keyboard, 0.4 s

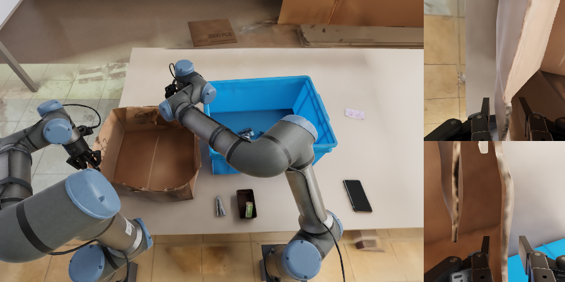R -93 934 740, 0 100 2, 24 -2 97, 33. L -474 920 430, 23 91 -35, 97 -18 16, 33. Camera 1081, 2 84 54, 100 -2 0

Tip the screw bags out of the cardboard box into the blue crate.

R> r36 L> a5 r29 s1
